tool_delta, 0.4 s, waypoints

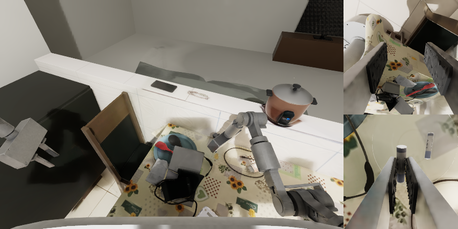R 236 772 546, -15 96 23, 81 -2 59, 9. L -512 605 377, 29 96 4, -12 0 99, 42. Base. Camera 850, -1 68 73, 100 1 0

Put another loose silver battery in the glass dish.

R517509507500503504491 L500500500500500500501 B500500500
